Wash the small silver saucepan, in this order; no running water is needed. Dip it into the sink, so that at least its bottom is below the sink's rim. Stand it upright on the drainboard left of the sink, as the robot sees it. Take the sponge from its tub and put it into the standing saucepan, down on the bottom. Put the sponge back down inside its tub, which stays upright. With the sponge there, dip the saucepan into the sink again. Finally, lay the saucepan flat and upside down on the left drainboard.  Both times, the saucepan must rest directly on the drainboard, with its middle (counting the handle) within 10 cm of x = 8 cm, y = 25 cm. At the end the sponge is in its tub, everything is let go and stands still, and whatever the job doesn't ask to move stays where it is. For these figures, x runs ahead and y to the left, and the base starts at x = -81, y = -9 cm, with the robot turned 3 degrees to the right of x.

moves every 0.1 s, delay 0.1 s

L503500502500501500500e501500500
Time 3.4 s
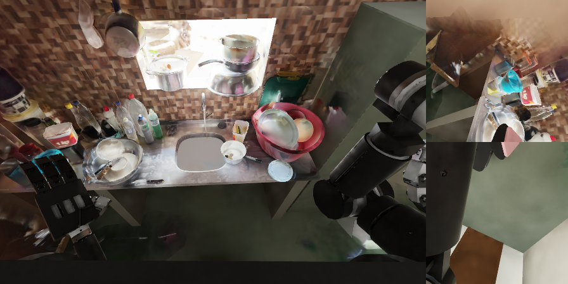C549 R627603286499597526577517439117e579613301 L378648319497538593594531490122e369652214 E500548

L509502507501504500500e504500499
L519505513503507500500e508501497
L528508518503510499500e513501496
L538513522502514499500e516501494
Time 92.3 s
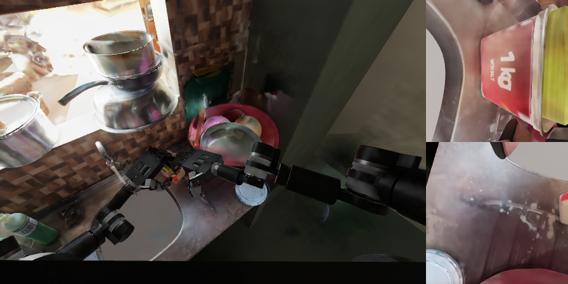C549 R476684345423553465502556583112e596620301 L444695368598517495497486401046e362656259 E500548

R500501501 L499496500498500499500
L499497500
L498497500499500500500
L498498500498501500500
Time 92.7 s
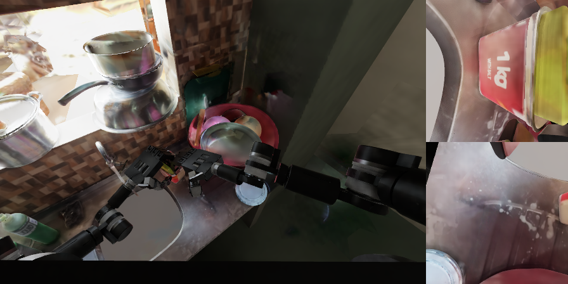C549 R476684345423553465502556583112e596620301 L444694368599516494497484401046e360655259 E500548

R500502500 L498497501497501500500
L498497501497500500500
L498497500
L499498500498500499500
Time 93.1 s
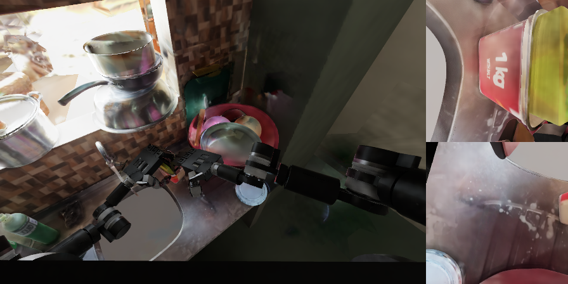C549 R476684345423553465502556583112e596620301 L444693369599516493496480402046e358655260 E500548

R500501501
L499499501499500500500
L498498500498500500500
L498497500498501499500
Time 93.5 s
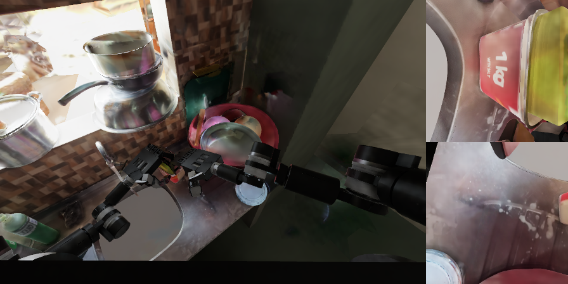C549 R476684345423553465502556583112e596620301 L444692369599515492496478403046e357655260 E500548

L498498500498501499500
L499499501498500500500
L499498501498500500500
L498498500498500499500
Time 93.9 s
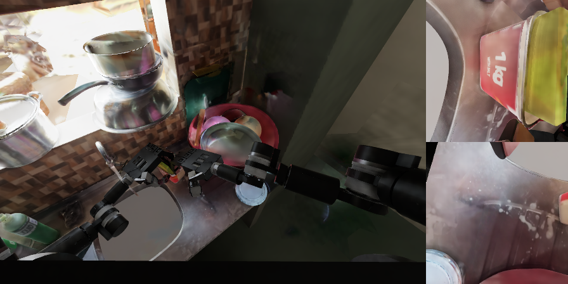C549 R476684345423553465502556583112e596620301 L443691369599514491495474404046e356654260 E500548

L498498500498500499500
hold
hold
hold
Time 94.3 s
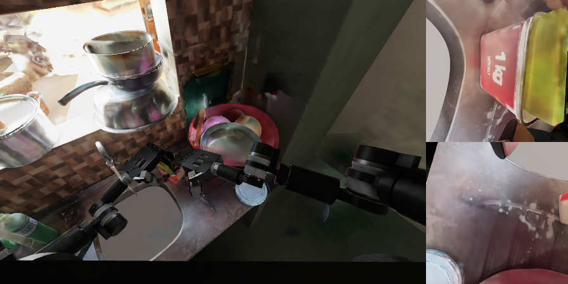C549 R476684345423553465502556583112e596620301 L443690368599513490494472404046e355654260 E500548

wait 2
L499500501
L498500501
L497500501
L497501501
L498501501499500501500
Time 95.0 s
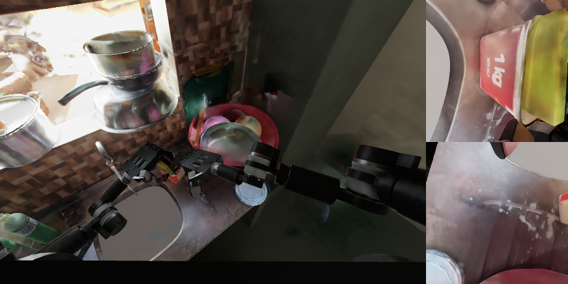C549 R476684345423553465502556583112e596620301 L442690369599513491494473404046e354653261 E500548

L498500501
L497500501
L497500501
L499500501
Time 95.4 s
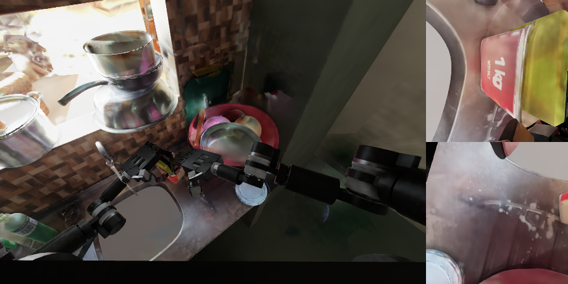C549 R476684345423553465502556583112e596620301 L441690369599513490494472404046e354653261 E500548

L499500501
L498501501
L497501501
L497500501
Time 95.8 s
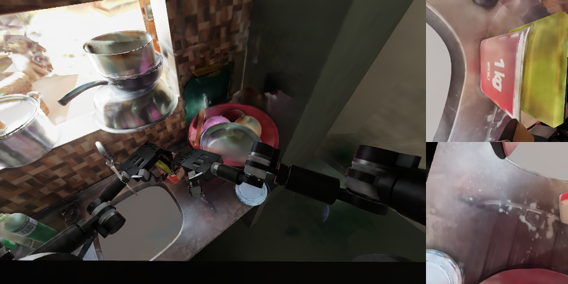C549 R476684345423553465502556583112e596620301 L441690370599513490494472404046e353653261 E500548

L498500501
hold
hold
hold
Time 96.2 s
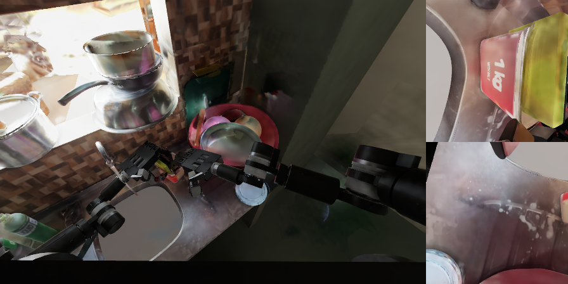C549 R476684345423553465502556583112e596620301 L440690370599513490494472404046e353653261 E500548

hold
hold
L501501500500501500496
L503501500500502501500
L502500501500503501500
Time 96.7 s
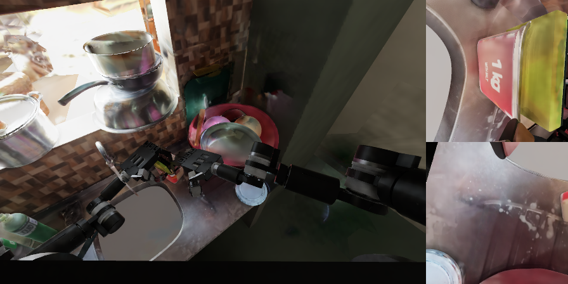C549 R476684345423553465502556583112e596620301 L440690370599514489494472404042e353652262 E500548

R500501500 L502500500500503500500
L502501501500503500500
R499501500 L503501500499503500500
hold
